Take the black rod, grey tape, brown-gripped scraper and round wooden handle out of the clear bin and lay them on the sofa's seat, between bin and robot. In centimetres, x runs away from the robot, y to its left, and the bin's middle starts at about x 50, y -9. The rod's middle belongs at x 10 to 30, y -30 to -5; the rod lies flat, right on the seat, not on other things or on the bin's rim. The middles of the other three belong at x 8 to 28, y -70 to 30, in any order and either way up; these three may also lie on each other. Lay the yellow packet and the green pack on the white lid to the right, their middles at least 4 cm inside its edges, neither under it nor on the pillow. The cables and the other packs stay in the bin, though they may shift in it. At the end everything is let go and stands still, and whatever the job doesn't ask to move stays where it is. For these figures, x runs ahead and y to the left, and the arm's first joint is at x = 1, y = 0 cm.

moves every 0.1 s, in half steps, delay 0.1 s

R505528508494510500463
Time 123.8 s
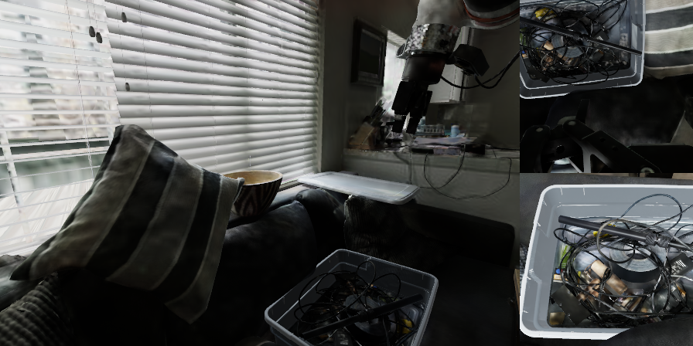C512 R581514399482598506427491432087e684442316

R511556517490520501463
R512572523486528501465
R514586529484532503475
R514590531482536503485
R512584531484534503494
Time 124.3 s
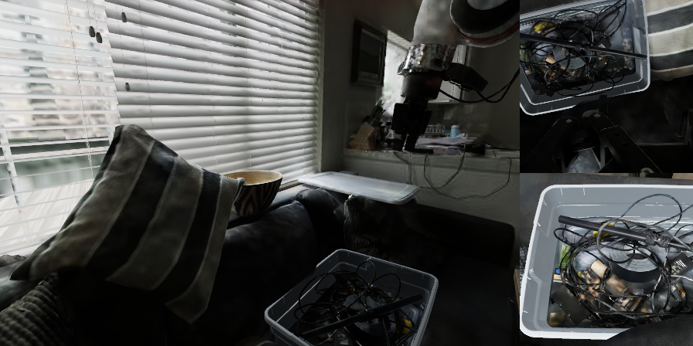C512 R584524401483599502420487442052e681440318

R510586531482536503500
R510586531482536503500
R510582529484534503500
R510586531482536503500
R512588533482538503500
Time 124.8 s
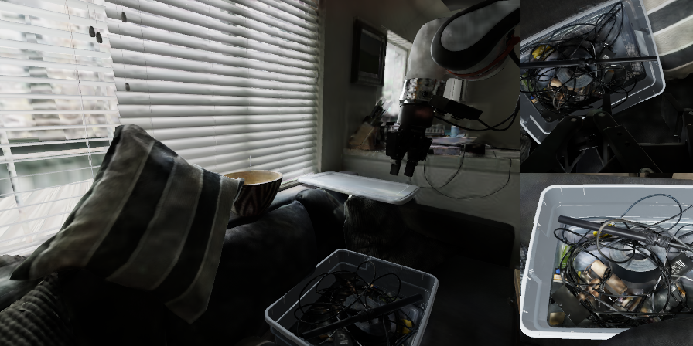C512 R587540406482598495410482461050e674437325

R510584531484536503500
R512586533484536503500
R512588533482536503500
R512584531482534503500
R512588533482536501500
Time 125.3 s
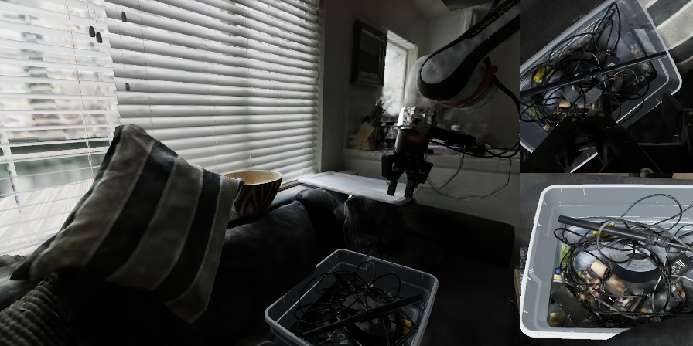C512 R589555410479597489404477482050e666434335

R513592535482536501500
R512586535484534501500
R511588537484534501500
R511590539484534501500
R507584541484532501500
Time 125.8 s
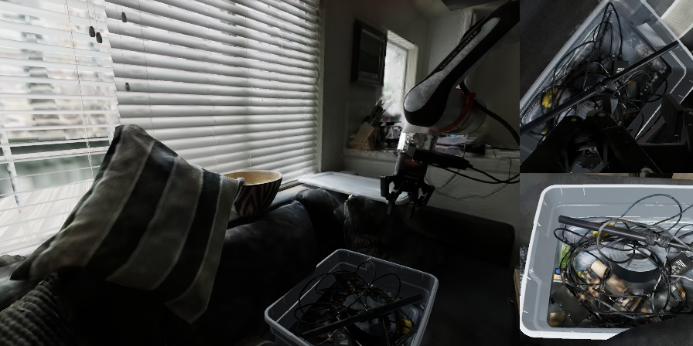C512 R593571414476596483403476506050e655433348

R507588545484532501500
R507592547484532501500
R507588547486528501500
R511592547484530501500
R512596549484532501500
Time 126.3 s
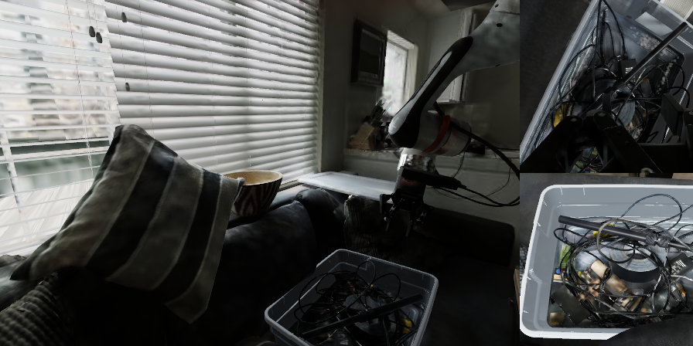C512 R595586418471593478407478528050e644437362

R510590549486530503500
R512594549486530503500
R510596549484532503500
R507592545486530503500
R505594542484530503500
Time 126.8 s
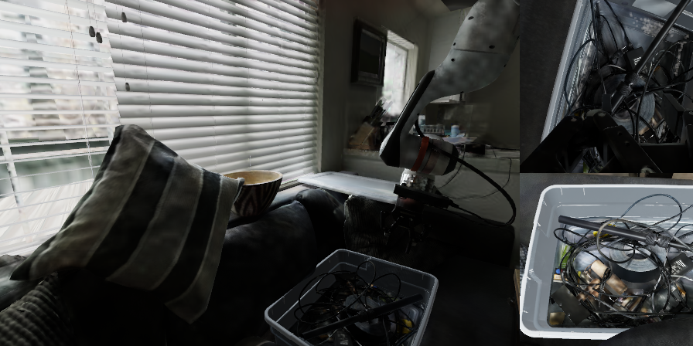C512 R599602424467591476415482549050e634445377

R501596540482530505500
R499590538481530507500
R499592540481530507500
R501594542481532507500
R499588540483532507500
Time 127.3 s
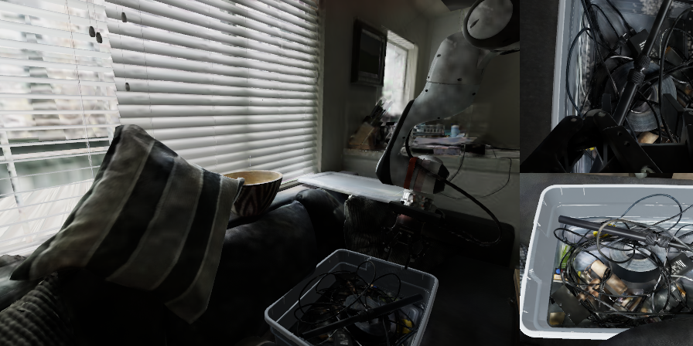C512 R603618429463589474426488566050e628457391

R499592540481534507500
R497592538481534507500
R495586538481534507500
R492564531487526507500
R490556529487524507500
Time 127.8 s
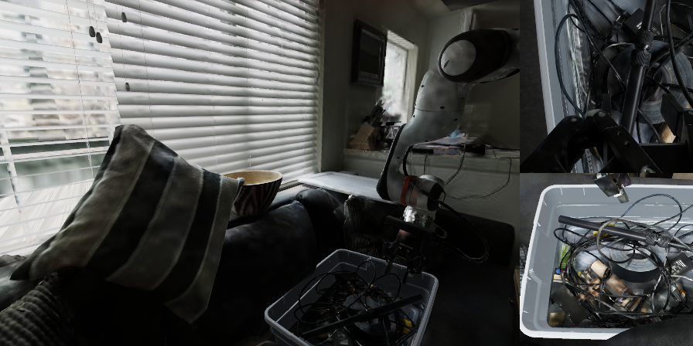C512 R606633434457586473439494579050e627470403

R488546527489522507500
R488540527490520505500
R490534525492518505500
R490530521492516505500
R489524519494516506500
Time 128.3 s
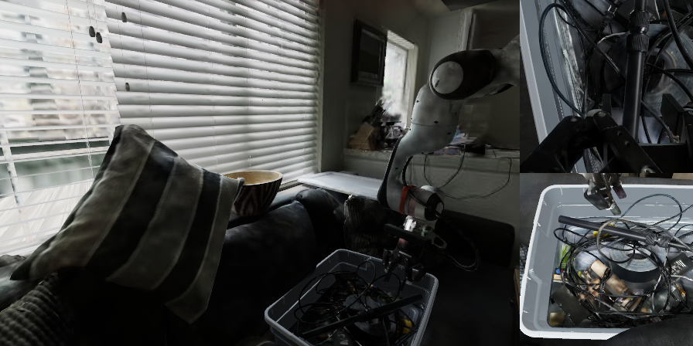C512 R607641436454585473447498585050e627478408

R489522519494514506500
R489520517494514506500
R489520517494514506500
R489516515494512506500
R489512513496510506500
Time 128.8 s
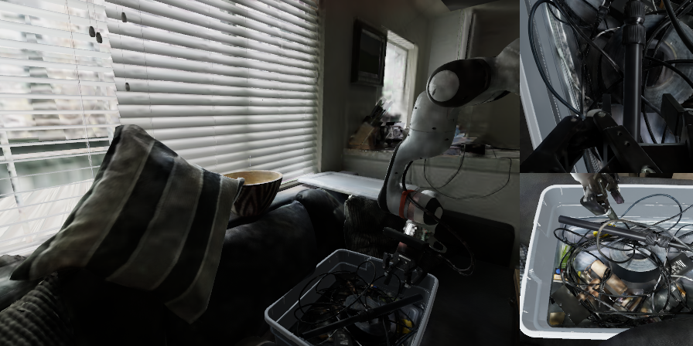C512 R607645438453584474451500587050e628482411

R487506513496508506500
R487502511498508506500
R485500511498506506500
R487498511498506506500
R489498509498506506500
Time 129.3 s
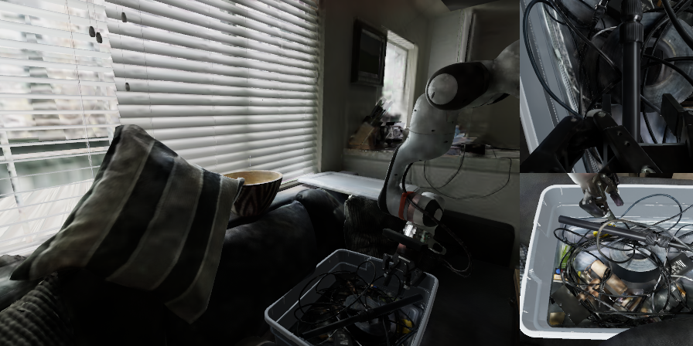C512 R607646438452584474453500588050e628484411

R493500508
hold
hold
hold
hold
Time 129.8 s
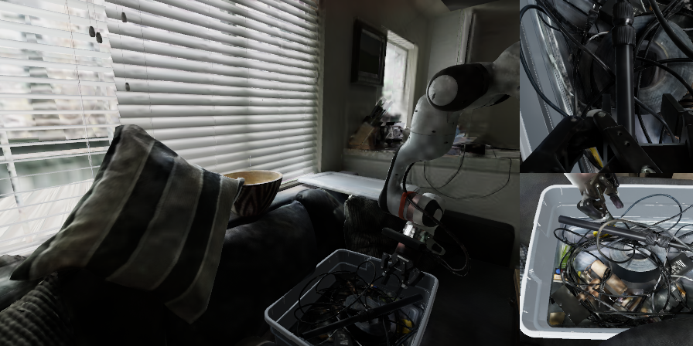C512 R606646440449582474455500589050e629484412

hold
hold
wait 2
R487522489
R469546482
R471546482
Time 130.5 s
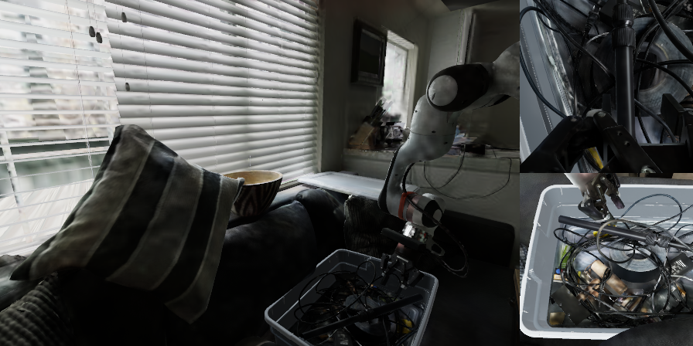C512 R604647439448582474456500590050e629485412

R471560482502496496500
R477562486504494494500
R481556491506494494500
R482552493506494496500
R486546495506496496500
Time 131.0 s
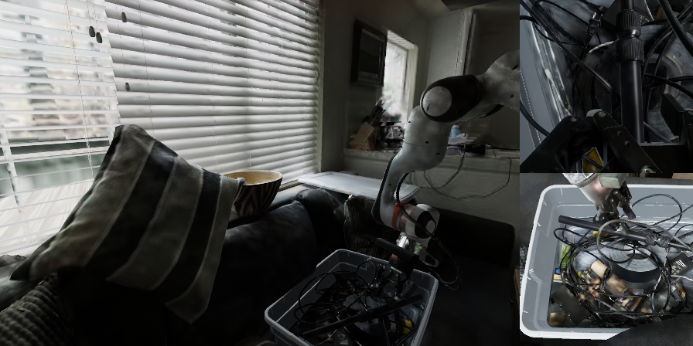C512 R598655435448581472456502590050e626492414

R492540497506496496500
R498532502506496494500
R500528502506496494500
R500524502506496494500
R498524500506496496500
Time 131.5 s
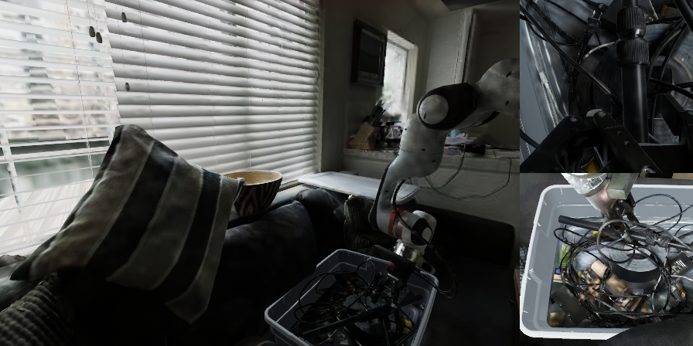C512 R595660434448581472456502590050e625497414

R498526500506496496500
R498528498506496496500
R500524500508494495500
R504520500508494495500
R506514502506494494500
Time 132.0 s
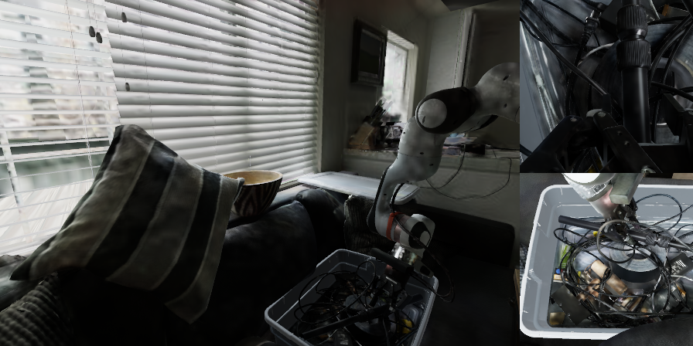C512 R593662433447580472456502590050e624499415

R506510502506496494500
R508508505506496494500
R508508503506496494460
R506506500504496496460
R504504500504498498460
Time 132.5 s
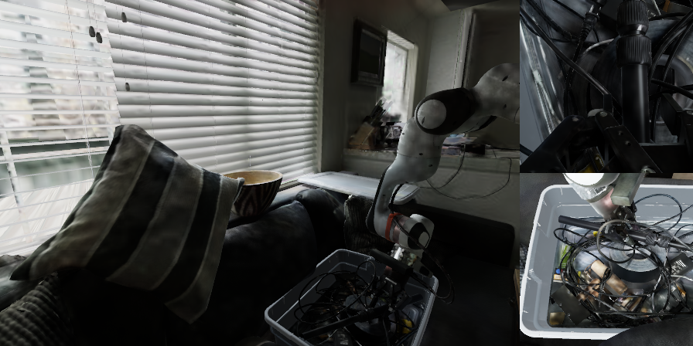C512 R594663433449582473455501589043e624499415

R502504498502498500462
R502502500502500500471
R502500500500500500475
R502500500500500500475
R502500500500500500475
R502478500
R502454500
R508418497500498500490
R514380495
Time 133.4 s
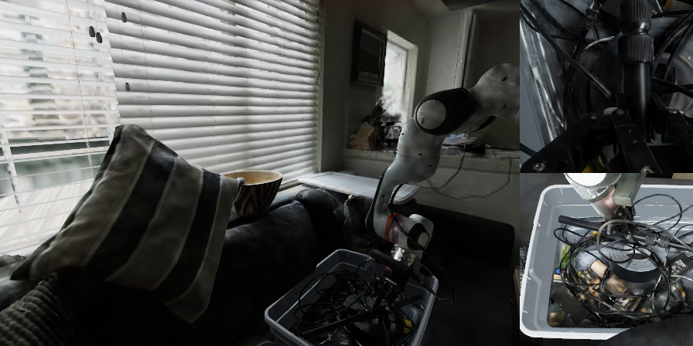C512 R594663434450583474454500589025e623497414

R521342489498494498490
R519360487498494500490
R524346480496494498490
R540354475492494497490
R560358472490494495490
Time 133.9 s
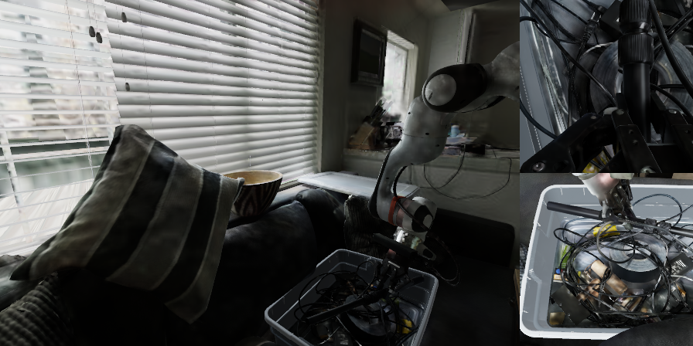C512 R597647436452584476451498587025e625484410

R576380473490494497490
R586400476490494499490
R580422476490494499490
R582442478490494501490
R584452480490494501490
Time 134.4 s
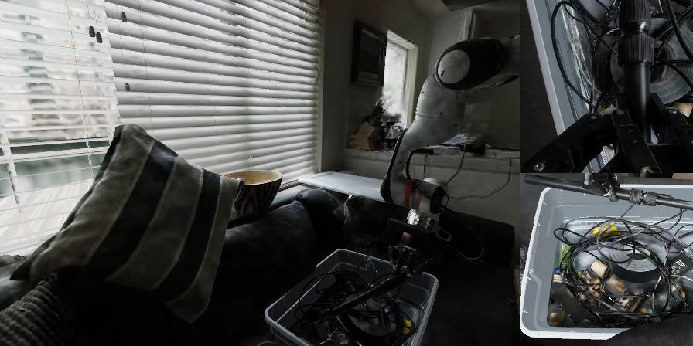C512 R612635436459587474447500585025e629473406

R588460482490492501490
R563460485492494505490
R563462487492494505490
R567464487492492505490
R579464488492490503490
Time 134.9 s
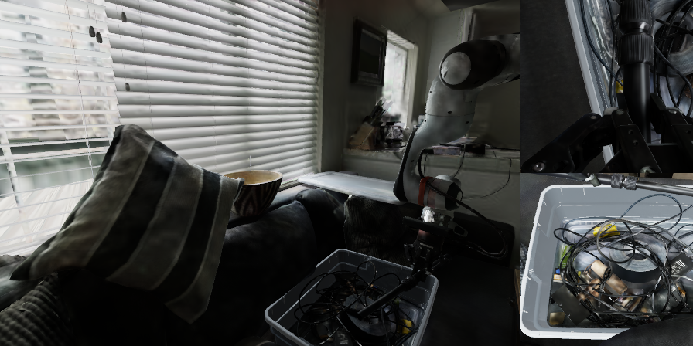C512 R628634437463588472444503582025e633472407

R561466486492494503490
R565468489492494503490
R569472489492492503490
R581474490492490503490
R563476491492494505490
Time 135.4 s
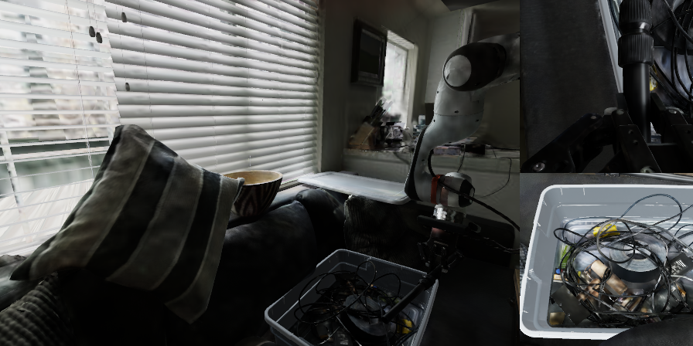C512 R643633437467590470439504579025e637472408

R567478493492494505490
R573480495492494503490
R584482498492492501490
R562480497492494503490
R566484499492494503490
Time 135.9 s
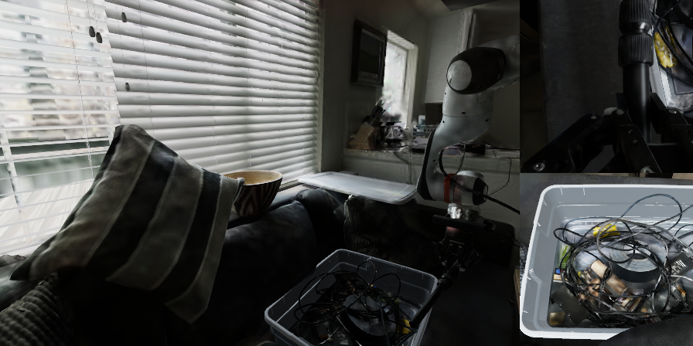C512 R656633438470590469436506577025e641473410

R570486499492492503490
R578488500490492503490
R578508498490492503490
R577528496490494503490
R553524494492496503490
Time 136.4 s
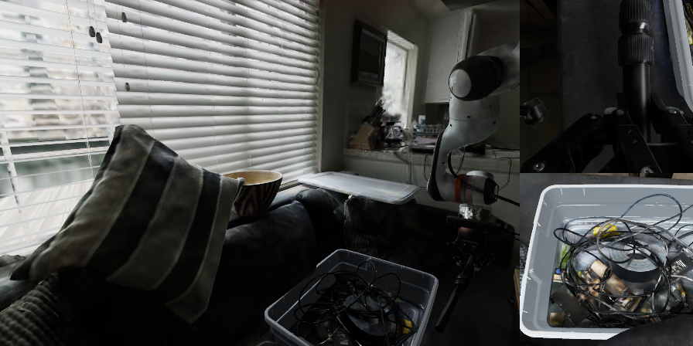C512 R670635439474591468433507574025e645476412

R533544490492496503490
R515558491492496505490
R502562494492498505490
R498574498494500504490
R500582500
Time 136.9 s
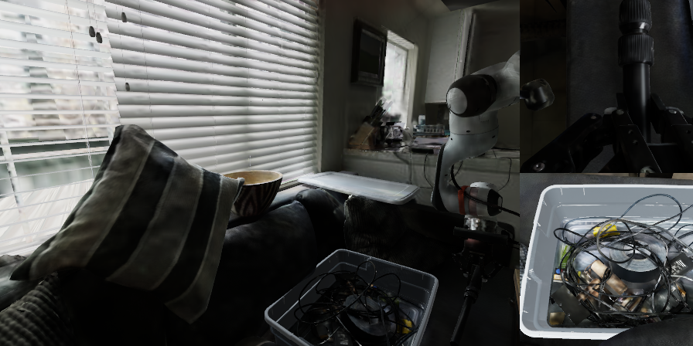C512 R675646437475590464431509572025e648486417

R500582502
R500586502
R500588502
R500580504500504504490
R494570496500504504490
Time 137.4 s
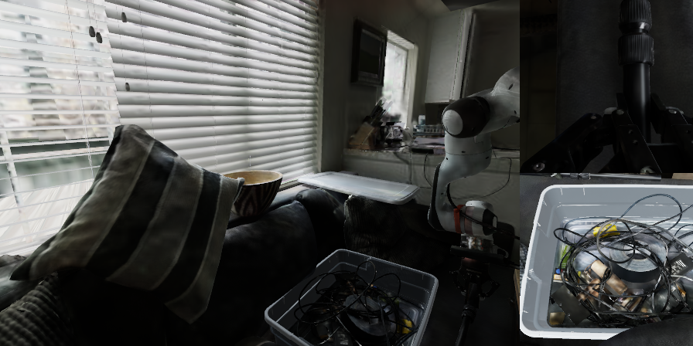C512 R675665436475590463431510571025e650501422

R491558489500504504490
R491534491500504506490
R489524489
R489516489
R489512489
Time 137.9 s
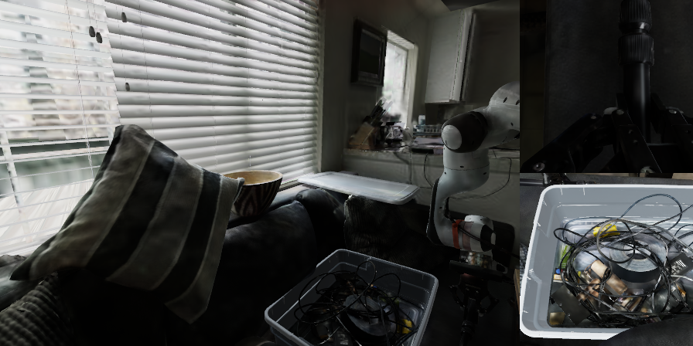C512 R673674433475590463431510571025e652510423

R491506491
R493504491
R492502493
R492502493
R492502493
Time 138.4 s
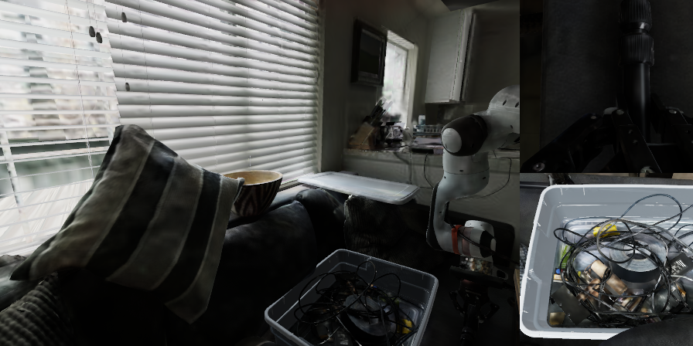C512 R671678430475590463431510571025e652512423

R492502493
R492502493
R494498498
R496494500
R500490504
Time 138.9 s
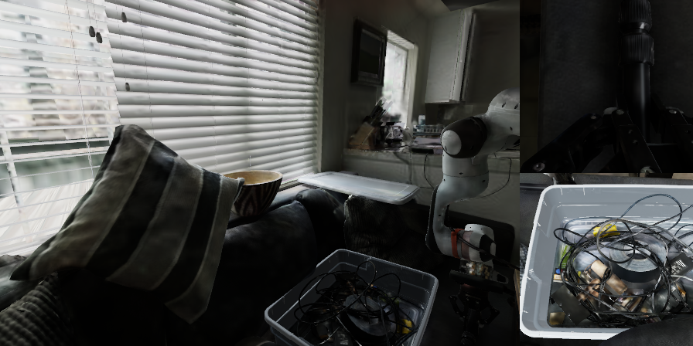C512 R670680428475590463431510571025e652514423

R500488506
R500488506
R500488504500504504517
R498488502500502504517
R496488502498502504517
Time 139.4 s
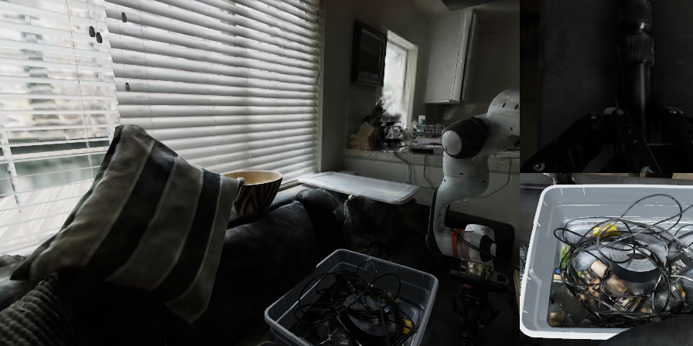C512 R671680428474590464431509572027e652514423

R494488500498502502511
R494490498
R494494494
R497496492
R499498490
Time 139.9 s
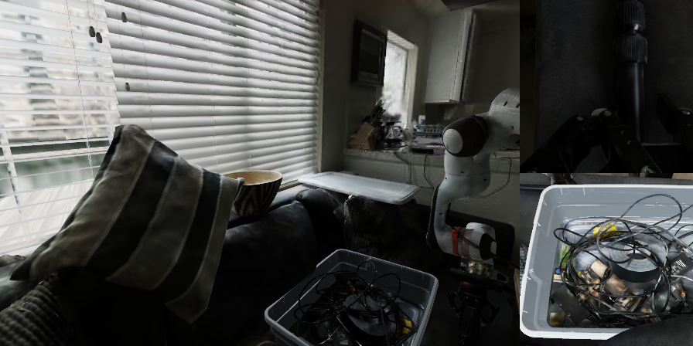C512 R670679430473589464432508573042e653513423

R501498492
R500498494
hold
hold
hold
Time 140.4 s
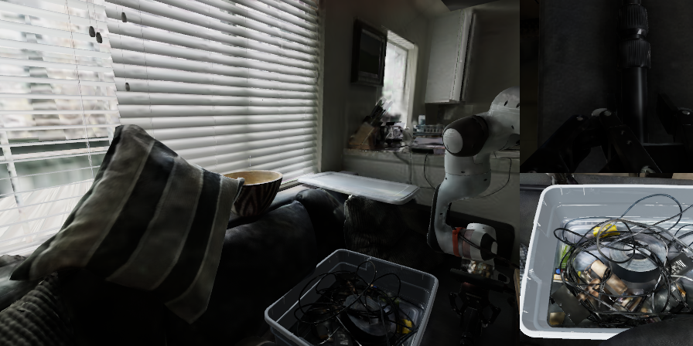C512 R670679429472589464432509573042e653513423

hold
hold
hold
hold
R504500500
R504500500
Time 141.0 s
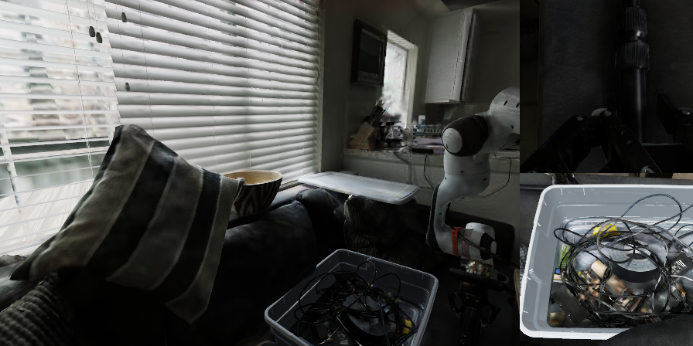C512 R670679428473589463432509573042e653512423

R504500500
R504500500
R504500500
R504500500
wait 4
R516466529
R532432556
R532390560
R522360554
R510340533
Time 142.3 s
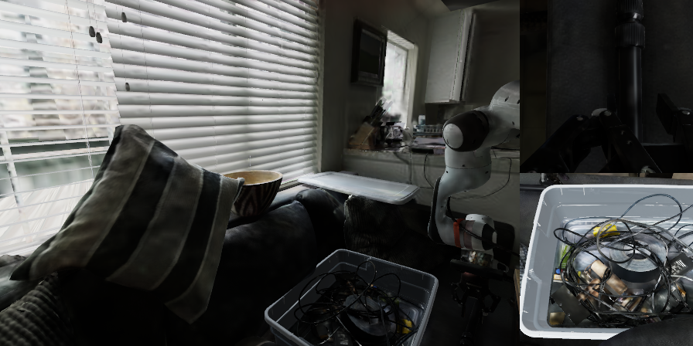C512 R675671435475590464431510572042e653507422

R499332512
R480340499500500504500
R464352493502500504500
R435388489508500503530
R415420490512500503530
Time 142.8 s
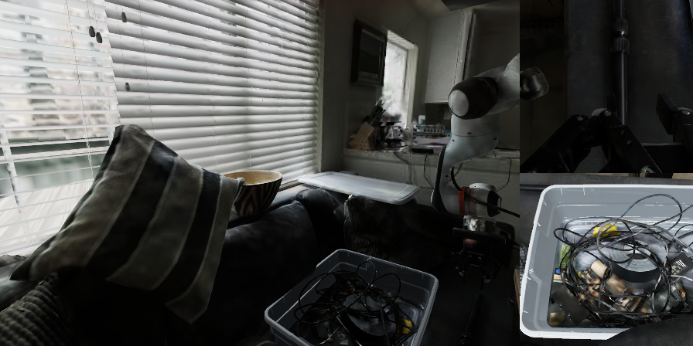C512 R676644440474590465431508572042e650485417

R419450490512500501528
R414476496516500499519
R410490501520502499510
R403498505522502498500
R425500507518502499500
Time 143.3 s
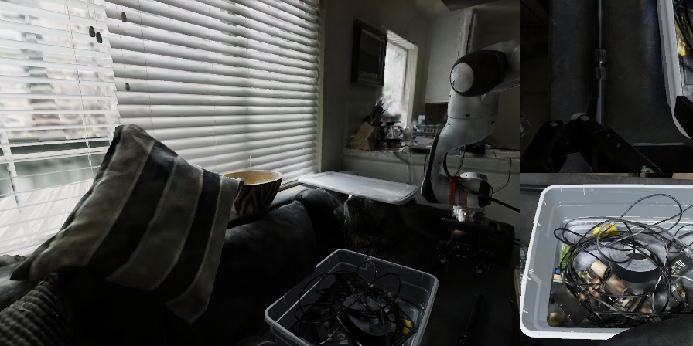C512 R658636438475592472431503572072e644473410

R425498509518500499500
R423498510520500499500
R413498512524500500500
R429496511520500501500
R427496509520498499500
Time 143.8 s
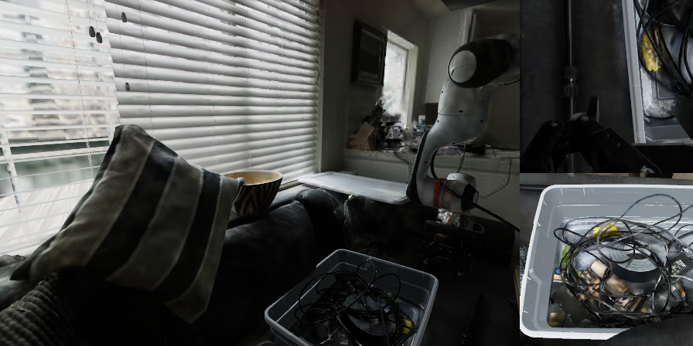C512 R643637438475595480431497572072e639470408

R425496511520498499500
R415498512522498500500
R431498509518498499500
R429498507518498499500
R425498509520498499500
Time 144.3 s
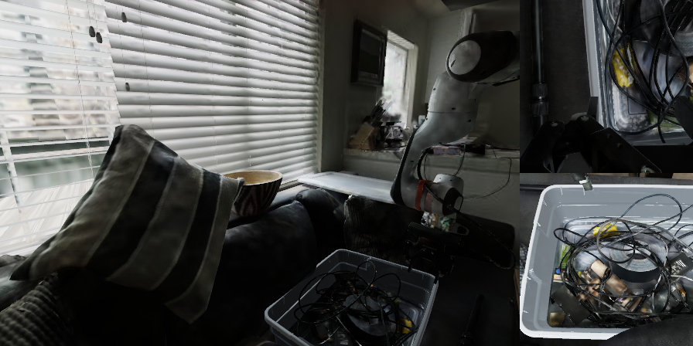C512 R628637439476596489430491571072e635469406

R415498510522498500500
R431498511518500499500
R427500515518500497500
R422502520520500497500
R412506522522498498500
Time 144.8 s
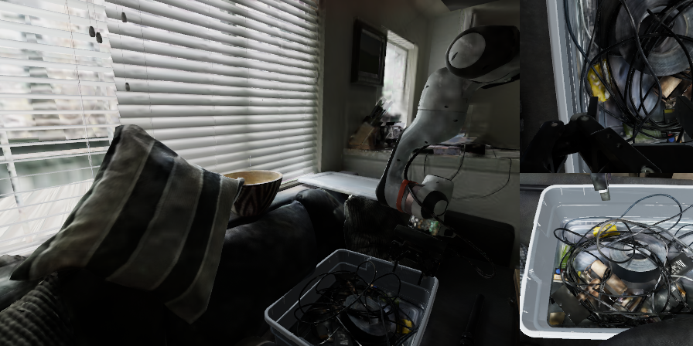C512 R614635438476597499430484569072e631470404

R428512519518498497500
R427518517516498497500
R423524514516498495500
R413524516519500493500
R431524517517498493500
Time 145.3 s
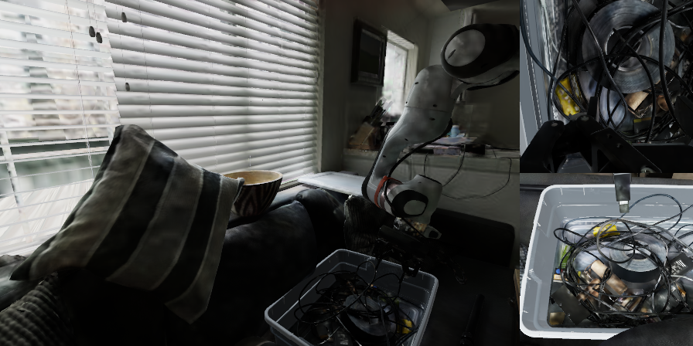C512 R600634439475597508430476567072e624471402

R426532519517498493500
R430538521517498493500
R432542523517500493500
R448540522512500495500
R464550521508498497500
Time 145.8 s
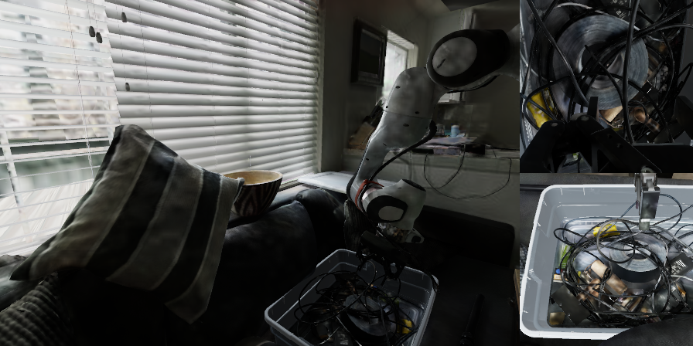C512 R587635439477596516429472565072e609475395

R480554525506500498500
R490556527
R492556525
R490550521
R489546519
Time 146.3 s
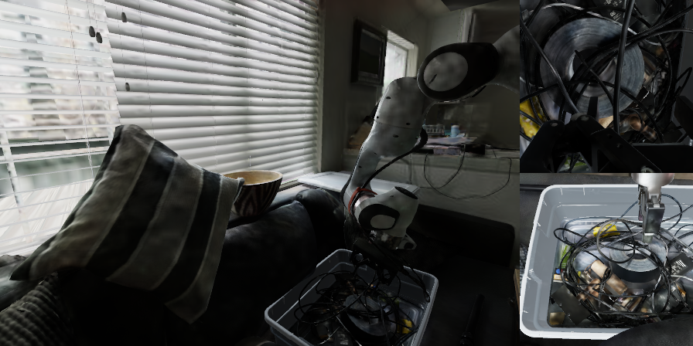C512 R584641441478596518429472564072e604480393

R487542517
R485540515
R485540515
R487536513
R491530511
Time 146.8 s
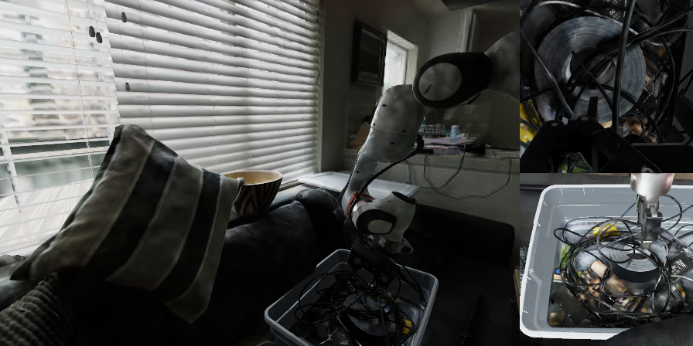C512 R582645442478596518428472564072e602484394

R493526512
R493522510
R493520510
R493520510
R495518508
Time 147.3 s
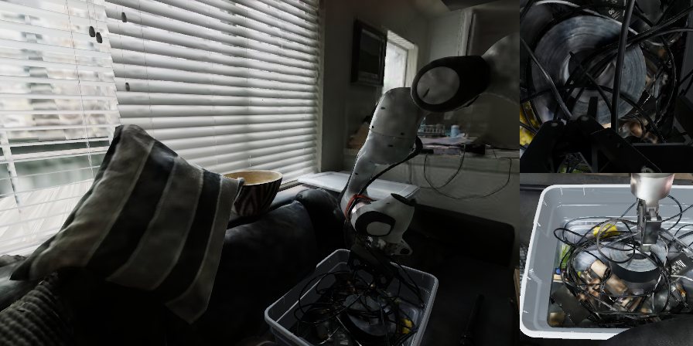C512 R582646443478596518429471564072e601486395

R498516506
R498510504
hold
hold
R500494500
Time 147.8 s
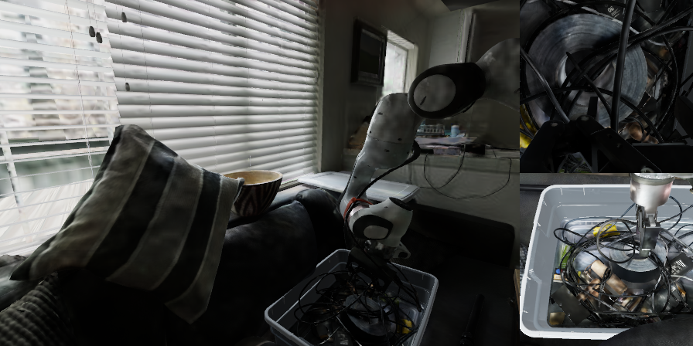C512 R581649443478596519429471564072e600489395

R502494498
R502494498
R502494498
R502494496
R502494496
R502494496
R502494496
R494520502
R485546507
R479570513
R475592518
R479584517
